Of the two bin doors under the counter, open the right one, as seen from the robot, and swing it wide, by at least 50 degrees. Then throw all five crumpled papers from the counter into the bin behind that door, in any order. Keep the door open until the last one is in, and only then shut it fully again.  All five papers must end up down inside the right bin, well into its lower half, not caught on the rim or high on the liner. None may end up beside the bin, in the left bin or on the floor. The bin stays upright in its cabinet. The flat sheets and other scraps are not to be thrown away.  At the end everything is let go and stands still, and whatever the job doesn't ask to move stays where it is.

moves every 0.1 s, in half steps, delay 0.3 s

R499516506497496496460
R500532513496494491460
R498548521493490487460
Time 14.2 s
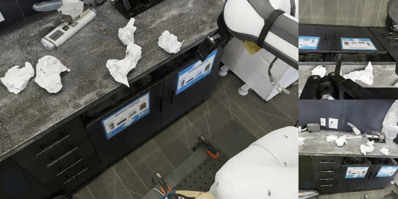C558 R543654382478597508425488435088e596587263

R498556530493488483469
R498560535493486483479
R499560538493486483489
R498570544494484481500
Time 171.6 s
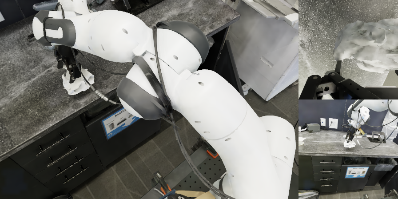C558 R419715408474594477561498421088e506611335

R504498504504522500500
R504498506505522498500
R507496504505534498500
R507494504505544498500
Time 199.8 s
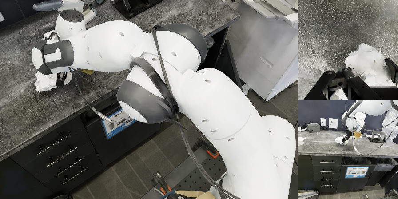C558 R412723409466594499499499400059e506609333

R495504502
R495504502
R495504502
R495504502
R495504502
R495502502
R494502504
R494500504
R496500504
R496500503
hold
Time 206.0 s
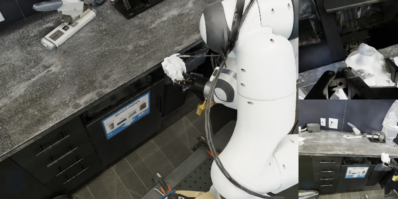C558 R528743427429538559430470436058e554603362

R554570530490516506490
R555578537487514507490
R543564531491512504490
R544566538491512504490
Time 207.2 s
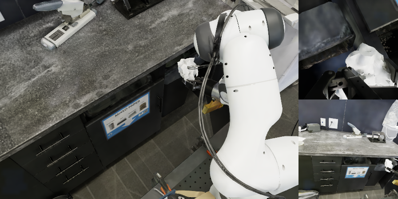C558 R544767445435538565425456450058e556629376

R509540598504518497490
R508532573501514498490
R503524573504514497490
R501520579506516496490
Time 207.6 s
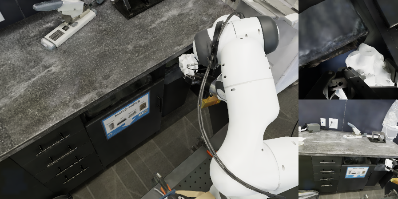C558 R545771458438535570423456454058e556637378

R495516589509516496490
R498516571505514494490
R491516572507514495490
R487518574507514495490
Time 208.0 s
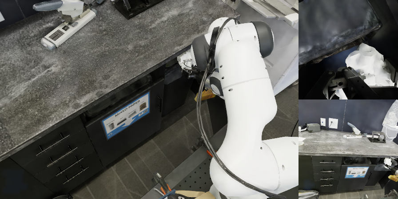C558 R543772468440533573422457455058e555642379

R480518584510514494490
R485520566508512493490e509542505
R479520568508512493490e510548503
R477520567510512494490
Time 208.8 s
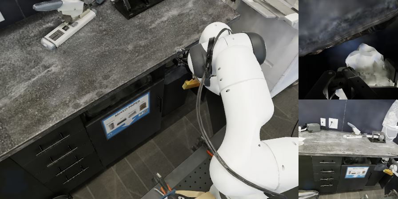C558 R533772490445524580419461457058e555653380

R501518534505510494490
R503516530505508494490
R501518525503506495490
R496518521501506494490e518528500
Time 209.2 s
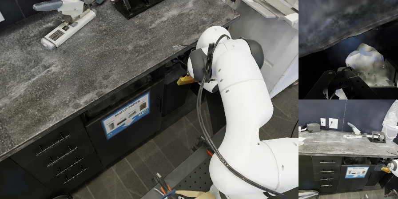C558 R529773496448521583418462458058e556659380

R495518518501506494490e519526498
R497516519501506494490
R500516518501504494490
R501518512499502493490
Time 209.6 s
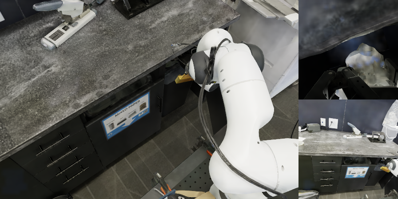C558 R528773500449519584417463458058e558662380

R500518504499502493490
R502518501497502492490
R504518497497502492530
R504516497497502492530
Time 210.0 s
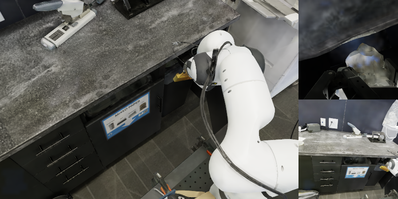C558 R527773502450517585417463459058e559665380

R504516496497502492530
R504512497498502495522
R504508497499500497513
R503504499
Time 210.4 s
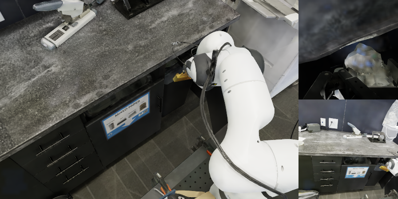C558 R527774502451519585416465459076e559665380

hold
hold
hold
hold
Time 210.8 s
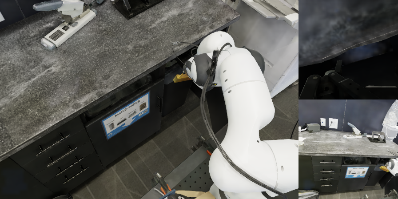C558 R528775502452520585415466460088e559666380

hold
hold
hold
hold
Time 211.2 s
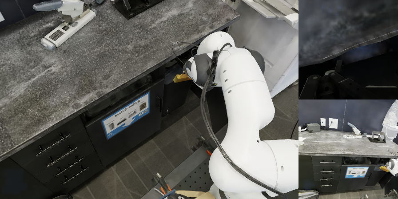C558 R528775502451520585415466459088e559666380

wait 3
R516500490495498497500
R531498482489496495500
R546496476486494493500
R556490470484492492500
R558486464482492491500
R557484462480490490500
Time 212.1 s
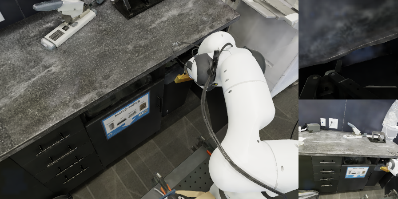C558 R530776501450523584415467459088e560665380

R566484453477488488500
R576482447473488486500
R588482441471486486500
R570480450477490488500
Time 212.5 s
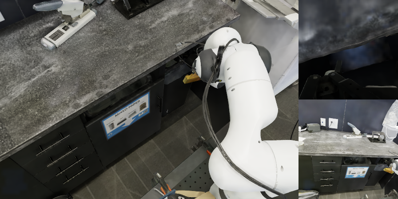C558 R539777498447531579416468456088e563660381

R573480449478490486500
R574484448478488486500
R581488442474486485500
R566486453479490487500
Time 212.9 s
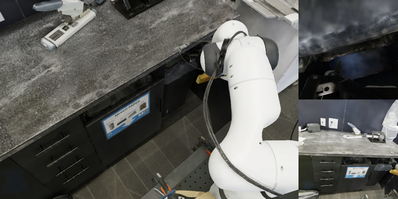C558 R551776493445543571417471453088e565654381

R570486455482490487460
R573488454483488485460
R583492450481484484460
R568490458486488488460
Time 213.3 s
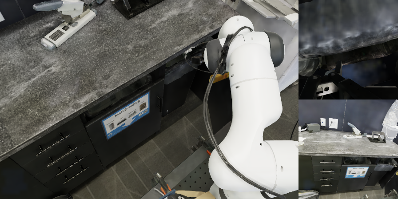C558 R562777487444554563418473450086e567650381

R569486461488488489460
R569486461490486488460
R579486459490482488460
R565484465492486494464
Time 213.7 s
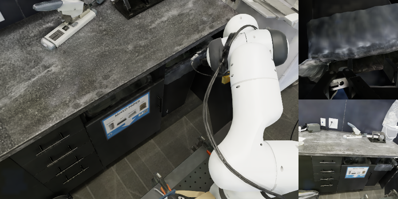C558 R574778482446564554419478445046e569648381

R566478466496488496474
R571474466496490494484
R578470465497488492494
R562470471498490495500e525476495
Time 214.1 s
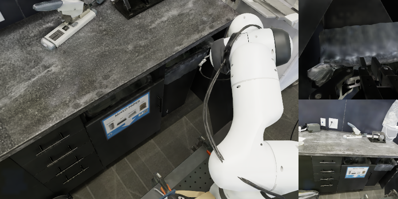C558 R585779478447570548422483439007e571648380

R565464470500490496500e528470494
R567458469502490496500
R575452466502490496500
R559454472503492499500
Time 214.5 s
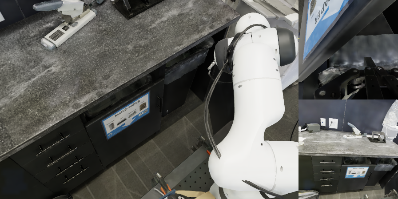C558 R597778474450575544424487436000e575647380

R561464468501492498500
R564476463500490496500
R574486456499488493500
R554486464500490496500
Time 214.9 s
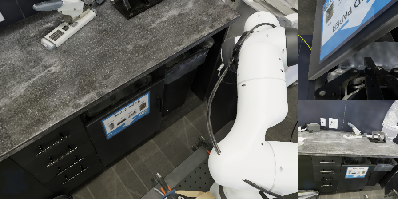C558 R608775471452577542426491433000e579645379

R551506465496490494500
R549526464496488491500
R537530472495490493500
R539546472494488490500
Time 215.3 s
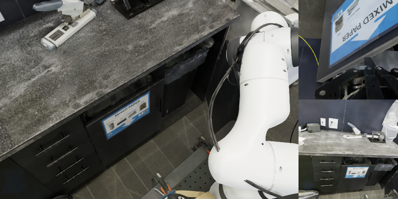C558 R618775466455580540428494431000e582645379

R541558472495488488500
R538550479495488488500
R524558474496490489500
R510564471497490487500
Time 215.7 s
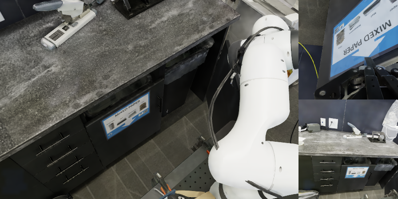C558 R624781461458584534432496427000e584650379

R473546473503494495500
R441528479506498501500e479484505
R438506489507502504500
R426490496509506505500
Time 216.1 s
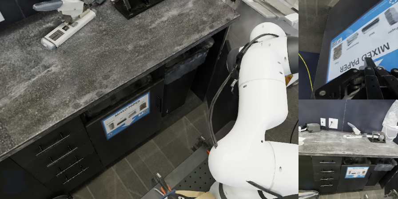C558 R626790456460586530435497424000e584655379

R419476497512508508500
R410470497512508511500
R395470499512508513500
R389470502512508513500
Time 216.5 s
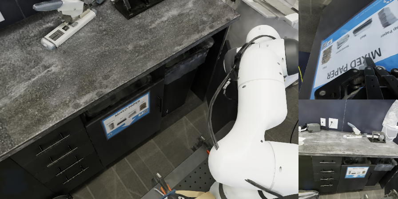C558 R617796455459585532437498423000e582655379

R385470505512508513500
R411470504511508510500
R412470509511508510500
R417472514511508510500
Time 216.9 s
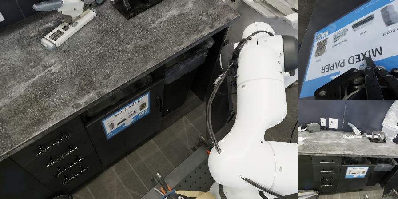C558 R603795456454581536436498423000e578652380

R413472521511508510500
R429474516510508507500
R426476523510508507500
R424476531509508509500
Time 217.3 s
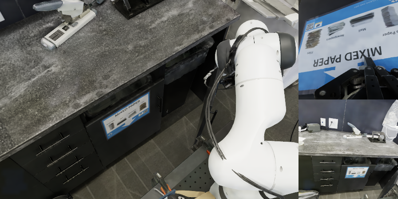C558 R590795459451577540435498424000e574650380

R418476537511508510500
R434478534510508507500
R434480543510508507500
R436482551510508507500
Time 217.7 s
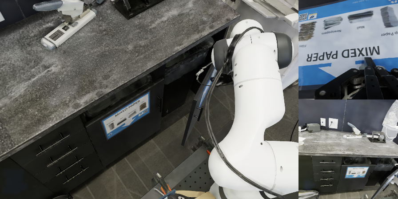C558 R579794463448574543434497425000e572650381

R443486552510508507500
R447490552510508507500
R453496548508508506500
R464500540506508505500
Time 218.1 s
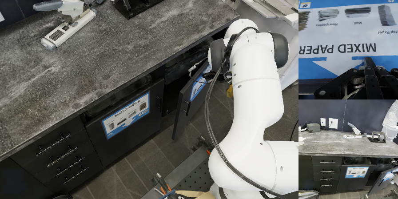C558 R569792468446570547433498426000e569651381

R471502535504506504500
R478502531504506504500
R486502524504508502500
R486502522501508503500
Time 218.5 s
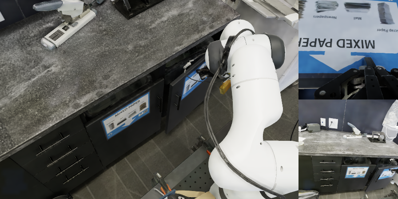C558 R562791474444566550432498426000e568653381

R487502521501508503500
R486500520501508503500
R485500521501508503500
R483500521501508503500
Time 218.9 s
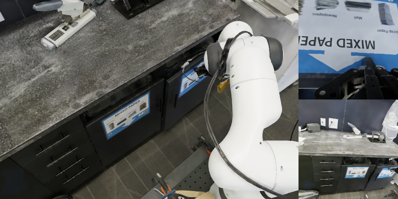C558 R560792476444565551432499426000e568655381

R482500522501508503500
R485500517501506503500
R489500512501506503500
R493500510499506502500
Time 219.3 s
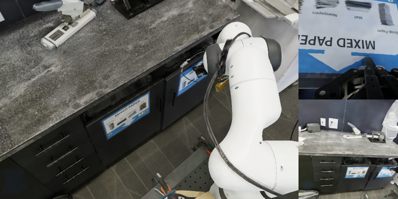C558 R559792478444565552432499427000e567656381

R496500507499508502500
R496500507499508502500
R497500505499508502500
R496500504
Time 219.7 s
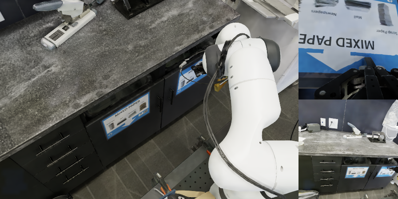C558 R558792479443564552432499427000e567657381

hold
hold
hold
R499496502
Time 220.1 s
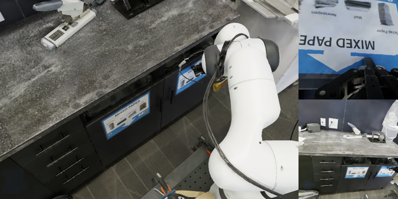C558 R557792480445564553430499429000e566657381

R499496502
R499496502
R499496502
R498496504
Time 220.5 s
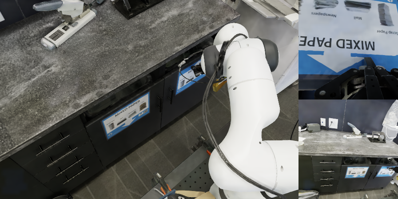C558 R557792480445564553429499429000e566657381

R496496504
R495496506
R494496508
R493496510
R492496512
R491496513
R488496514
R488496514
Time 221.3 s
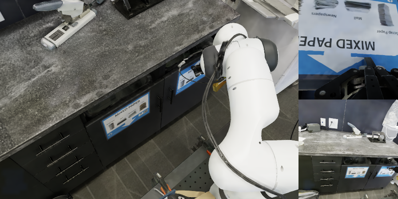C558 R557792480445565553429498429000e565657381

R488496514
R488496514
R488496514
R488496514
R488496514
R488496514
R488496514
R502488496
R515480479
R531466457502498501540
R544454435502498501540
R550448424502496501540
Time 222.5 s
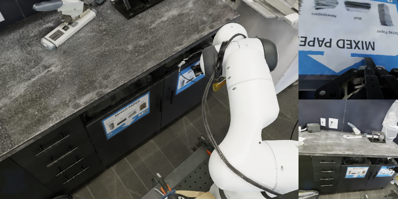C558 R557792480445565553429498429000e565656381

R557432410503496504540
R560420398503496504540
R554418397503496504540
R545420402503496504540e519392480
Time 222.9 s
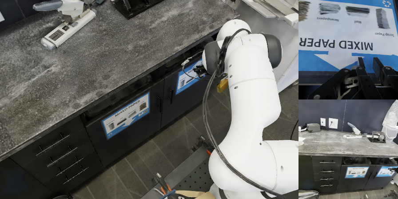C558 R564788474446565553429499430031e567649381

R522438421503494504539e511418483
R506458440503494504529
R491476455501494503520
R486486466502494501511
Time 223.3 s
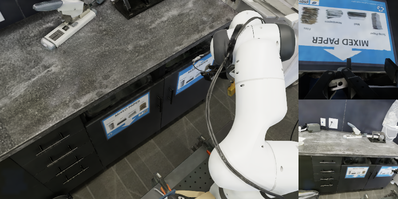C558 R573779465446565554428498431068e570639379

R486490470502494501500
R489490472502494501500
R493490479
R498490486
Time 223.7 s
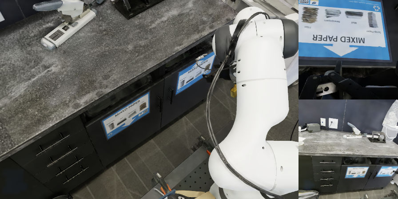C558 R573778462446564554429498430088e570635379

R501492494
R501496498
hold
hold
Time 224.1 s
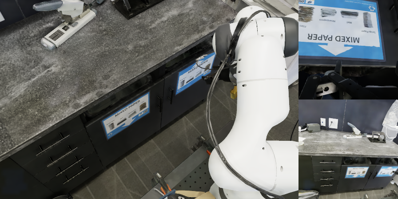C558 R572777459445564553430498429088e570634378

R502504501
R502504501
R502504501
R502504501
R500504500
R499504502
R498504504
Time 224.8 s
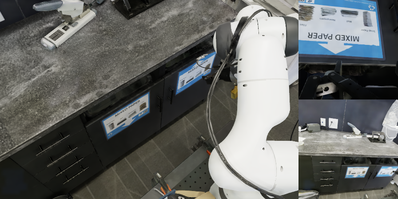C558 R572776459445564553430498429088e570633378

R498504504
R498504504
R500504504
R501504503
R501504503
R501504503
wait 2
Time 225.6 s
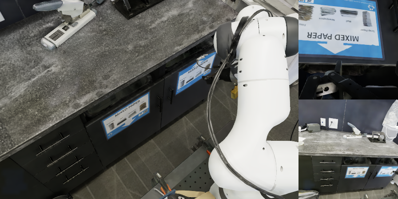C558 R572776459444564553430498429088e570633378

hold
hold
hold
hold
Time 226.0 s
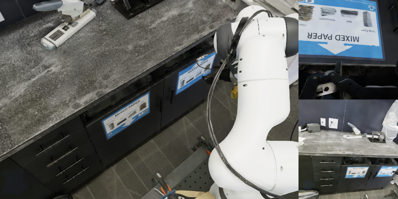C558 R572776459444564553430498429088e570633378

hold
hold
hold
hold
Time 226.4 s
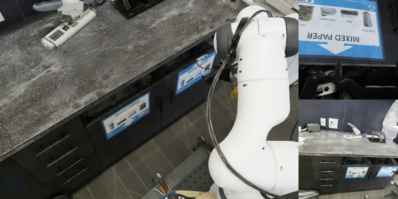C558 R572776459444564553430498429088e570633378

hold
hold
hold
hold
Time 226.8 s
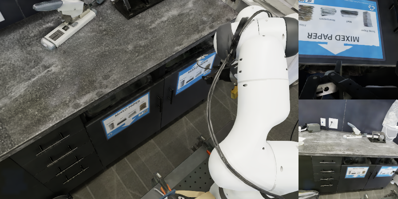C558 R572776459444564553430498429088e570633378

hold
hold
hold
hold
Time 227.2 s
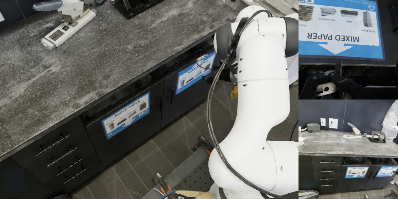C558 R572776459444564553430498429088e570633378

done
